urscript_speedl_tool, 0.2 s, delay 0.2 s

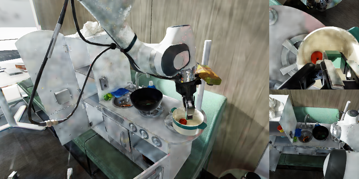R 223 351 504, 25 97 3, -11 6 -99, 26. Camera 880, 0 43 90, 100 0 0

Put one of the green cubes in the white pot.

speedl(in_tool([0.003, 0.001, 0.063, 0.01, 0.00, 0.00]), a=5)
rq_move(254)
